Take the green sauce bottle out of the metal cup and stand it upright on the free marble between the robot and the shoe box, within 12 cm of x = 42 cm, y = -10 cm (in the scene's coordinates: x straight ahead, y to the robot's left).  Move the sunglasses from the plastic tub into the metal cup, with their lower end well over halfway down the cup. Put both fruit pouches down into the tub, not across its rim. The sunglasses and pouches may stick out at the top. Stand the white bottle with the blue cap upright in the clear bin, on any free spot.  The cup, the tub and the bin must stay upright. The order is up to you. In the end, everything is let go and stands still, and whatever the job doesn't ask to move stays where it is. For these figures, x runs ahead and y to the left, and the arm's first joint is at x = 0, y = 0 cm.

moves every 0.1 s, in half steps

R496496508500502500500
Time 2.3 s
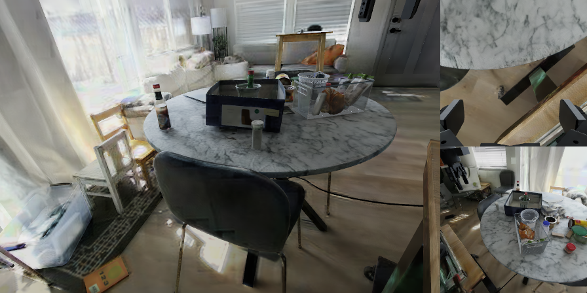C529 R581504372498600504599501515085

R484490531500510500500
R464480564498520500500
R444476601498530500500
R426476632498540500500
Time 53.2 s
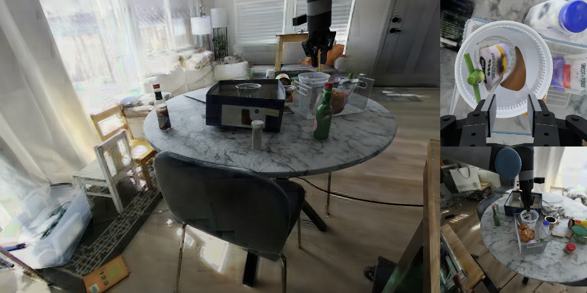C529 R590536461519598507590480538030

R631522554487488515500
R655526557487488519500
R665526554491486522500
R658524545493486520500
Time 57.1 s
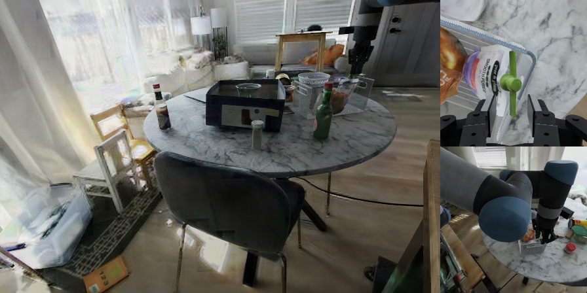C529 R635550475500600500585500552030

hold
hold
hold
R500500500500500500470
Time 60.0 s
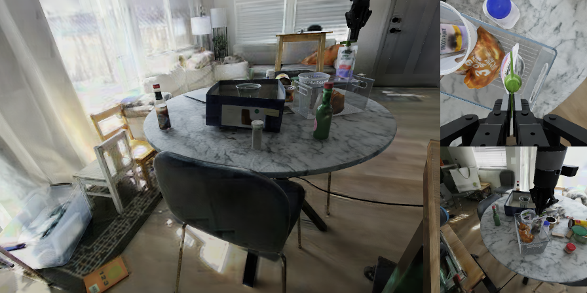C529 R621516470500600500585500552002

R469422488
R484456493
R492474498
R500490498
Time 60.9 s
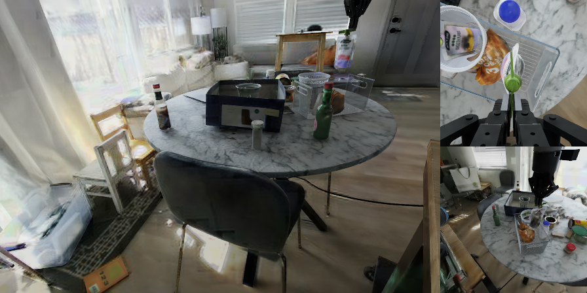C529 R618509469500600500585500552002

hold
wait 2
R458498500498500504497
R378498495493500512497
R344500491491500514497
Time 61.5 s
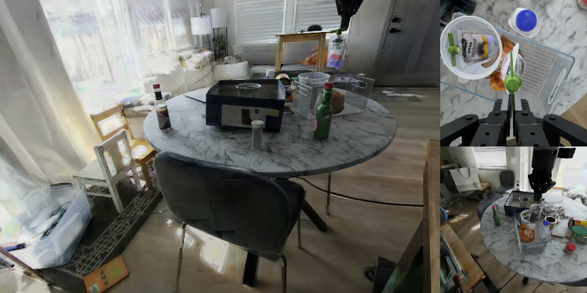C529 R611508469498600499585502552002

R396504492493500510497
R468504496
R500504500
R500504500
R500504502
R500504502
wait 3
R500514500
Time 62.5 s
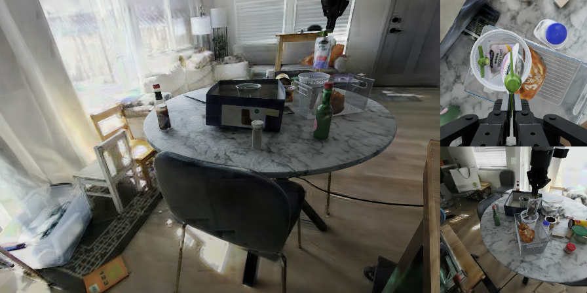C529 R598508468494600496585507552002

R500526500
R500534500
R500524500
R500526500
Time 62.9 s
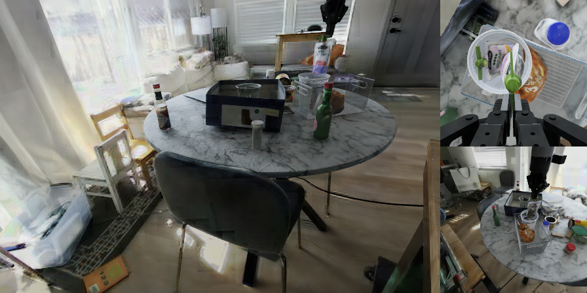C529 R598513467494600496585507552002

R500528500
R500536500
R500536500
R500536500
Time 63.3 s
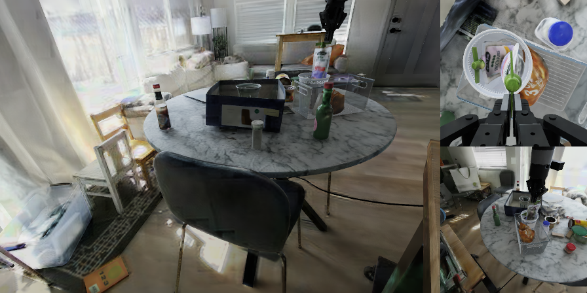C529 R598518467494600496585507552002

R500536500
R500534500
R500536500
R500536500
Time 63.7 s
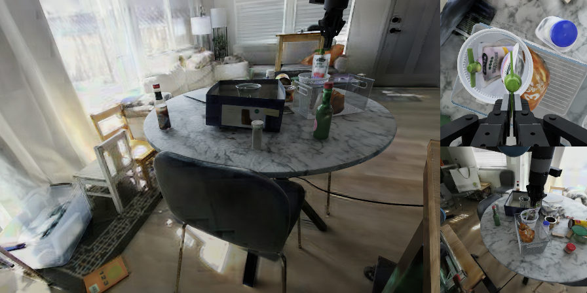C529 R598523467494600496585507552002

R500536500
R500536500
R500536500
R500530500
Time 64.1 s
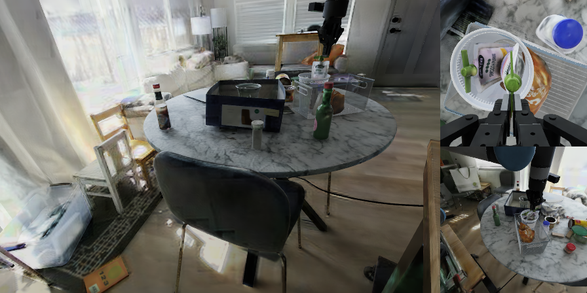C529 R598530467494600496585507552002

R500528500
R500528500
R500530500
R500528500
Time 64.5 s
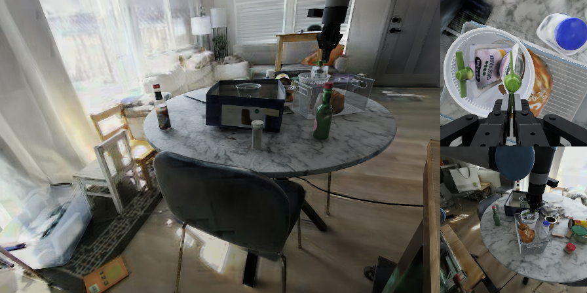C529 R598534467494600496585507552002

R500526500
R500524500
R500520500
R500518500
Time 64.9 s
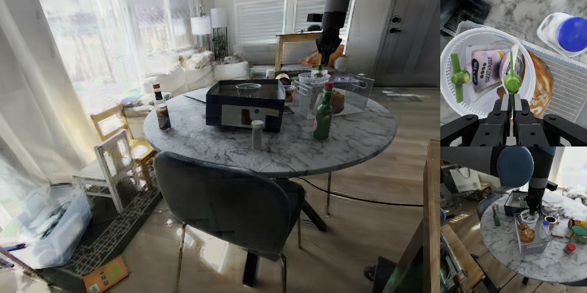C529 R598538468494600497585507552002

R498518500
R498518498
R500514498
R500514496
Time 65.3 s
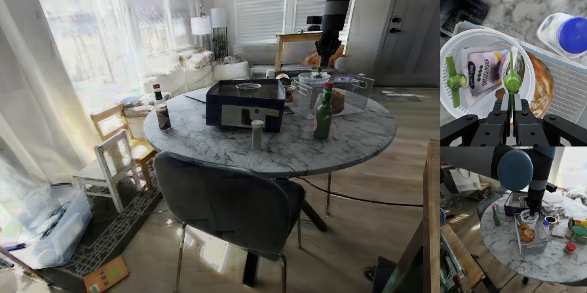C529 R598540468494600497585507552002

R500514498
R498516498
R498514498
R500514498
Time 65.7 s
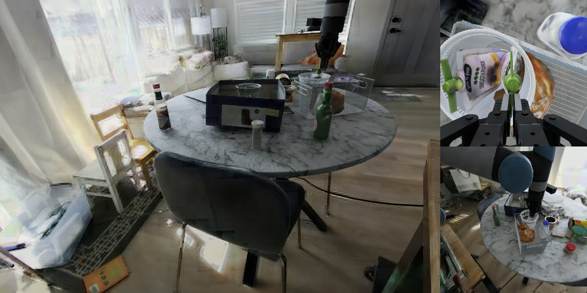C529 R598541468494600497585507552002

R500512498
R500512498
R498510498
R498510498
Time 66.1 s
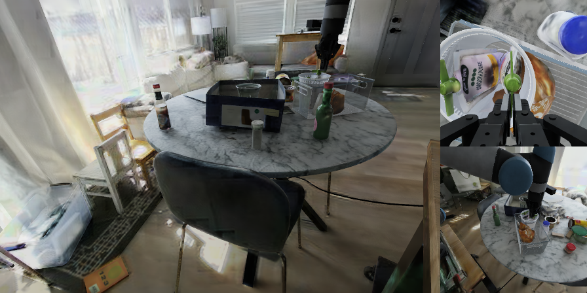C529 R598543468494600497585507552002

R498510498
R500510498
R500510498
R500510498
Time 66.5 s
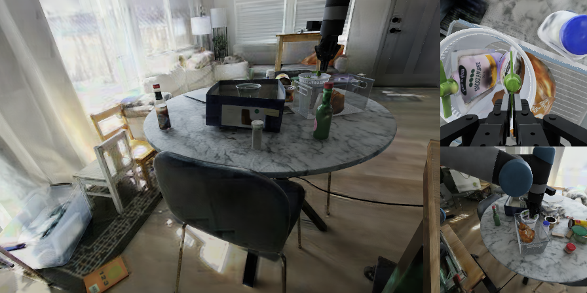C529 R598543468494600497585507552002

R498510498
R498510498
R500510498
R500508498
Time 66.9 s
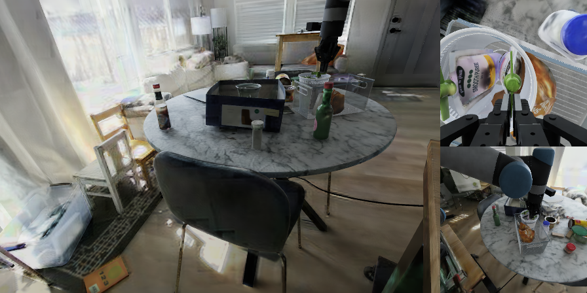C529 R598545468494600497585507552002

R500506500
R498504500
hold
hold
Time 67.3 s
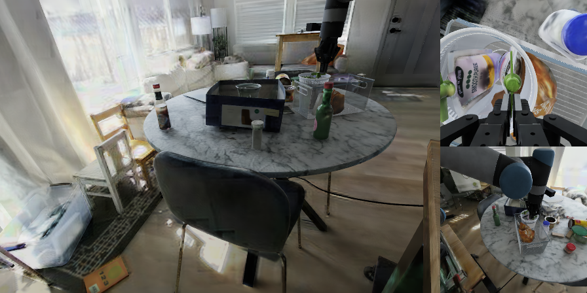C529 R598545468494600496585507552002

hold
R500500500500500498540
R500500500500500498540
R500500500500500500540
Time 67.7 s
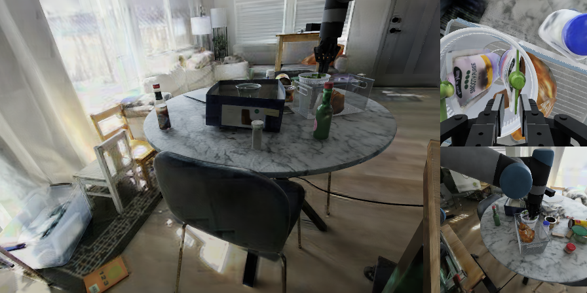C529 R597545467494600496585507552022

R500498500500500500540
R500480500500500500530
R502462500500500500517
R502446500
